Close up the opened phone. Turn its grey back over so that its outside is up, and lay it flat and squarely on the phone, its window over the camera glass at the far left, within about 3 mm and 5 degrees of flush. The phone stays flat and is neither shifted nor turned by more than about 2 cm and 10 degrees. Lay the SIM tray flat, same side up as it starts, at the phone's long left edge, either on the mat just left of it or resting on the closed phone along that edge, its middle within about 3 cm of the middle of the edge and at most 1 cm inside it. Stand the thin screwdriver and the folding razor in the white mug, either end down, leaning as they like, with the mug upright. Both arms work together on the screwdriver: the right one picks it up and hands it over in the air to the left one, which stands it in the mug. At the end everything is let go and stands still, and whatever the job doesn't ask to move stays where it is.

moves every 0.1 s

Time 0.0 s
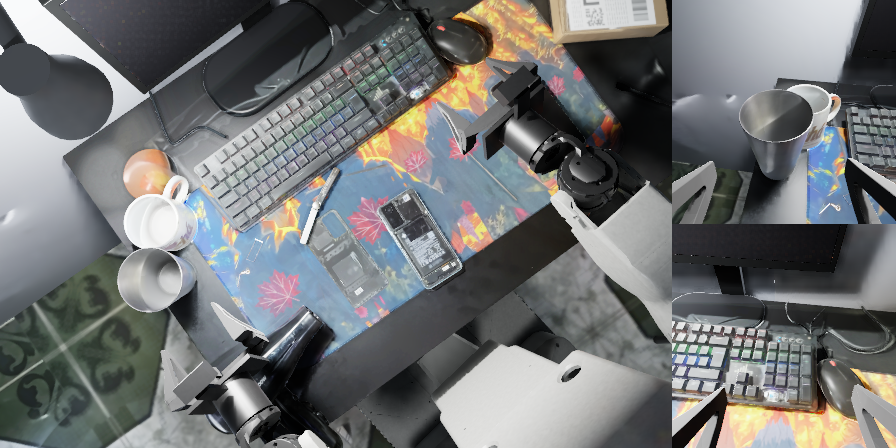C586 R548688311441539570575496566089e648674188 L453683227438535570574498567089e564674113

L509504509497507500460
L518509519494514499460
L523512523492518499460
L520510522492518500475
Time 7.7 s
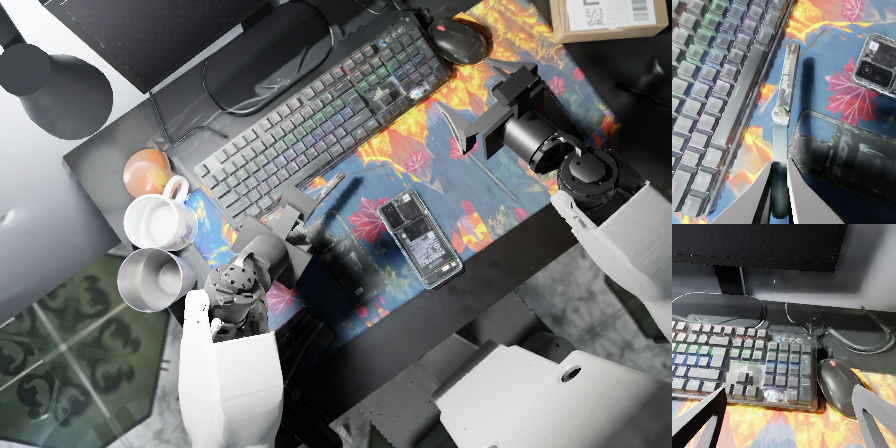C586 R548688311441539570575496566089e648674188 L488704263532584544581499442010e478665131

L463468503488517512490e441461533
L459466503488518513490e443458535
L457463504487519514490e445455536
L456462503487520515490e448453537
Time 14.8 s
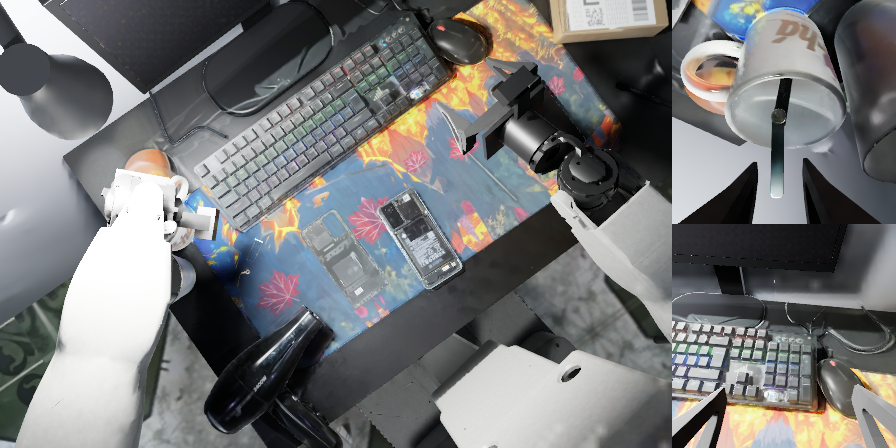C586 R548688311441539570575496566089e648674188 L432693265462592504485498401031e438618158

L531466497499508496540
L530477499500510496540
L533490495498510495540
L524498494498506496526
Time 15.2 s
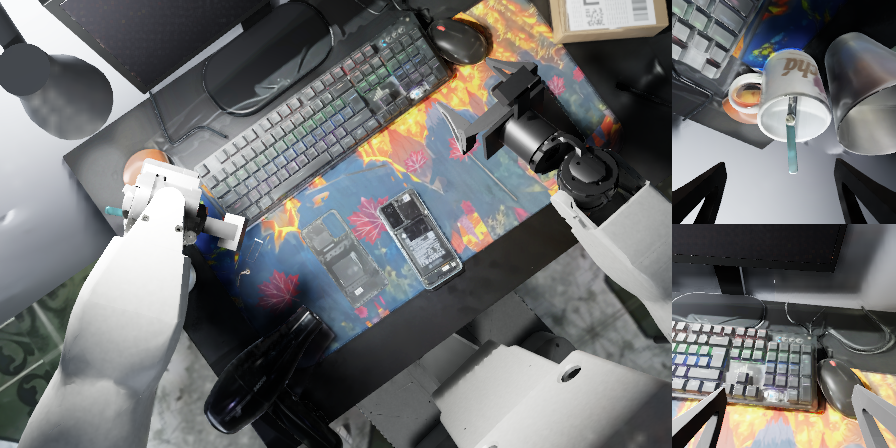C586 R548688311441539570575496566089e648674188 L444684265468594508473499404079e436615156

L525501495498507497515
L530502495498509496505
L538502494498510495500
L527503494498507496500
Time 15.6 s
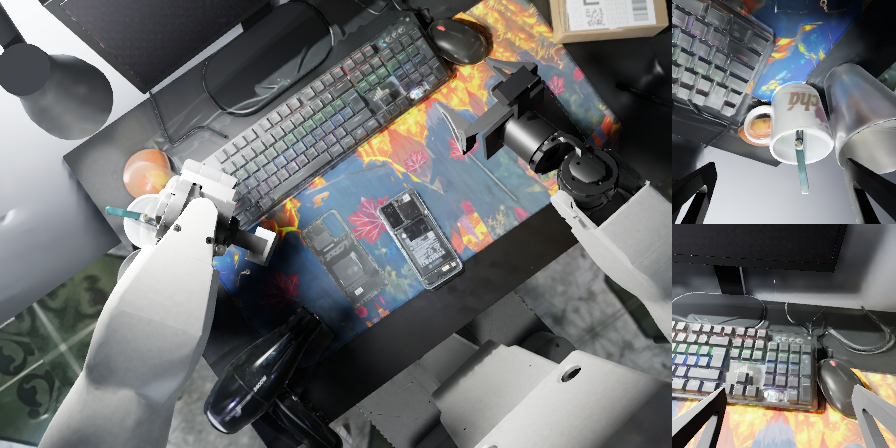C586 R548688311441539570575496566089e648674188 L455684263473596509462498408088e437615156

L526505494498507497500
L531506494498508496500
L539507494497510495500
L527505495498507496500
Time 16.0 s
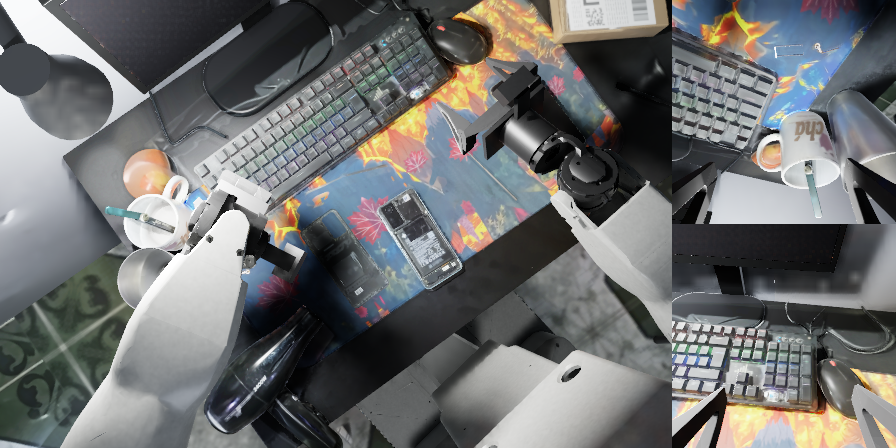C586 R548688311441539570575496566089e648674188 L465687260478597508453496412088e437617156

L527507497498507496500
L531510496498509496500
L537512494498511495500
L528508497499508496500
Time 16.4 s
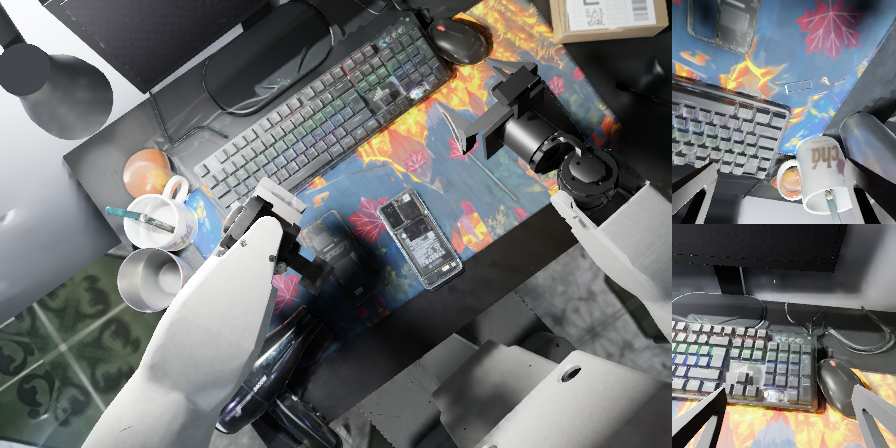C586 R548688311441539570575496566089e648674188 L476690258484598507442496418088e438619158

L527510496498507496500e507514503
L530513496498508496500e508517503
L537517494497510494500
L528513494497508496500
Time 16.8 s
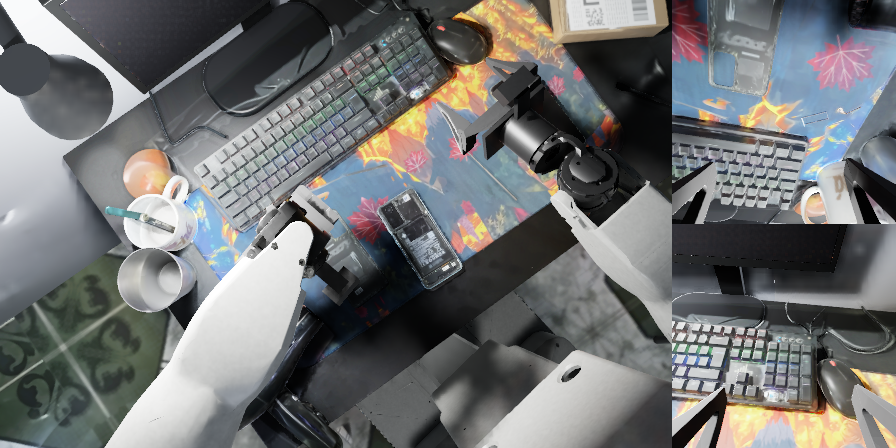C586 R548688311441539570575496566089e648674188 L486696256489599505433496425088e441624159

L526511496498507496500
L529513497498508496500
L532515496498510495500e511519504
L527512497499508496500e511519502
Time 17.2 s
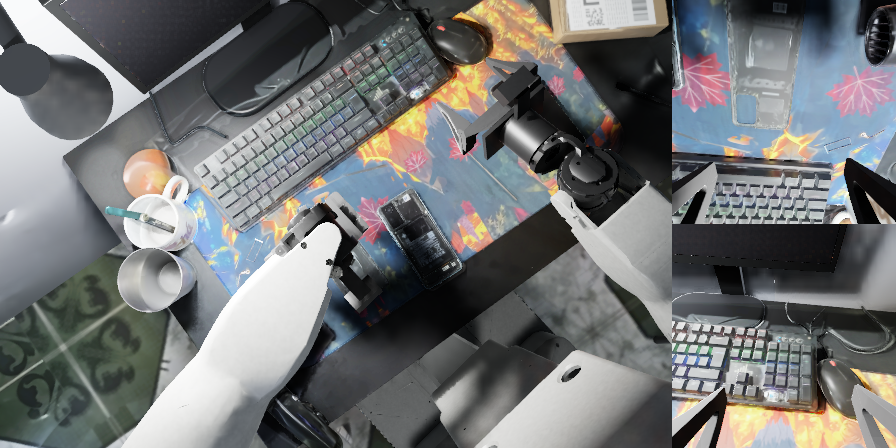C586 R548688311441539570575496566089e648674188 L497700255495600503425498434088e443628161

L520517494498505496500
L512516497499504497500
L508514500500503498500
L505511500499502499500
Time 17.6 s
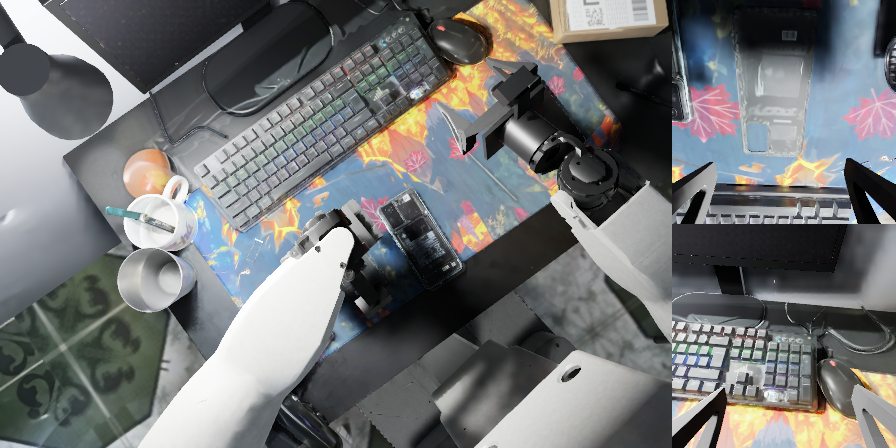C586 R548688311441539570575496566089e648674188 L501706253498600502422499438088e446633161

L507509500499502499500e508513499
L507508500500502499500e508514497
L508510497499502498500
L506509497
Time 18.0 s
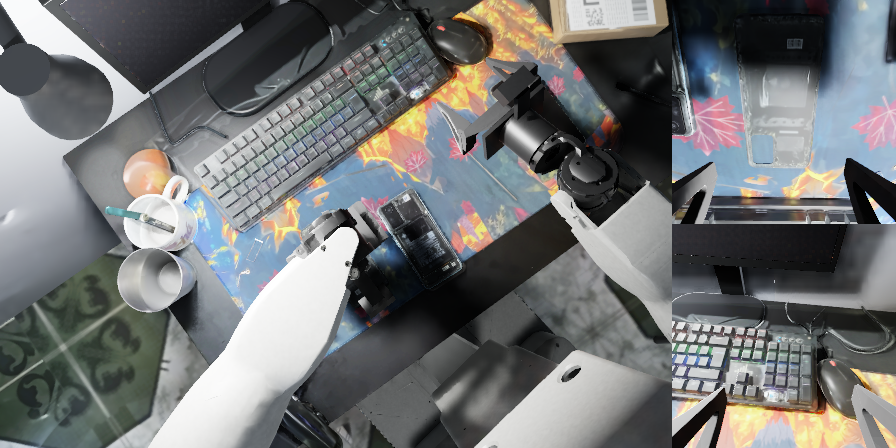C586 R548688311441539570575496566089e648674188 L503709253499600501420500440088e448636161

L504507500500502499500
L505505501
L503503500
L502501500e503505498
